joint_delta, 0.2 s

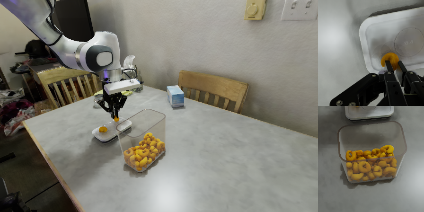R joints 10 37 7 -103 -1 137 -68, 607 189 66, -8 3 -100, -99 12 8, 13. Camera 273 -428 451, 63 62 -46, 68 -73 -6

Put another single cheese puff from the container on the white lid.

R502511500510497503504499
